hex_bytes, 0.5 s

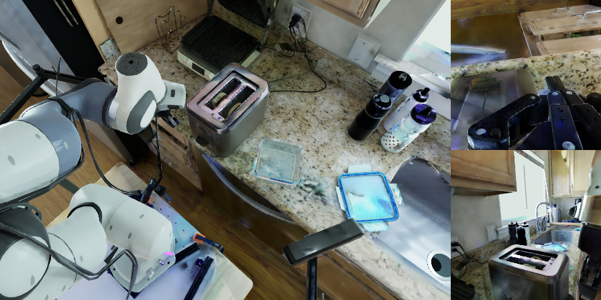R -194 809 509, 4 98 17, -69 -10 72, 0. Camera 984, -1 90 45, 100 1 0

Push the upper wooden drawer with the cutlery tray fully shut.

92E90094D7E58438F3FF0
